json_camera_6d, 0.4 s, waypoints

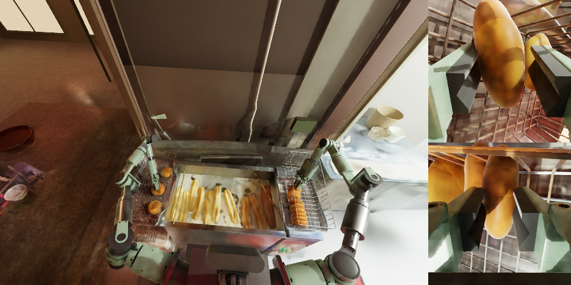R 563 292 1139, -30 87 38, -1 -41 91, 20. L -394 307 1174, 21 97 10, 25 5 -97, 36. Camera 1357, 2 -66 -75
{"right": {"position": [0.563, 0.292, 1.139], "rotation": [-0.954, -0.271, -0.132, -0.011, -0.406, 0.914], "gripper": 0.020}, "left": {"position": [-0.394, 0.307, 1.174], "rotation": [0.945, -0.227, 0.234, 0.251, 0.048, -0.967], "gripper": 0.036}}

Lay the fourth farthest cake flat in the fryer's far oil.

{"right": {"position": [0.578, 0.275, 1.128], "rotation": [-0.952, -0.266, -0.152, -0.011, -0.465, 0.885], "gripper": 0.016}, "left": {"position": [-0.394, 0.292, 1.181], "rotation": [0.945, -0.224, 0.237, 0.253, 0.046, -0.966], "gripper": 0.048}}
